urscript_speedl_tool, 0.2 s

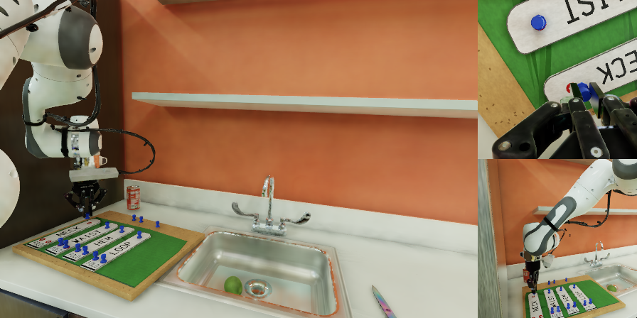R -531 353 801, -1 100 0, -69 -1 -72, 12. Camera 532, 1 16 99, 100 -5 0

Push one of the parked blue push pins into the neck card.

speedl(in_tool([0.002, -0.002, 0.002, 0.00, 0.00, 0.00]), a=5)
rq_move(254)
